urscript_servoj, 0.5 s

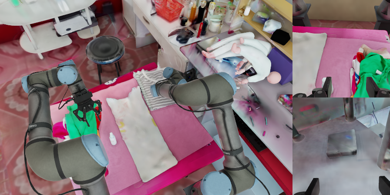R joints -95 -141 -85 -59 39 119, 627 -697 210, -24 -77 -59, -91 38 -13, 88. L joints -97 -128 -56 -129 81 171, 518 65 460, -71 -6 -71, -8 100 0, 55. Camera -106 75 1469, 52 -25 -81, -44 -90 0
servoj([-1.6518, -2.4688, -1.4778, -1.0295, 0.6766, 2.0696]) # right
rq_move(0) # right
servoj([-1.6938, -2.2329, -0.9834, -2.2470, 1.4100, 2.9905]) # left
rq_move(94) # left

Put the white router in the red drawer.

servoj([-1.7540, -2.5824, -1.2797, -1.2721, 0.6235, 2.1600]) # right
rq_move(95) # left
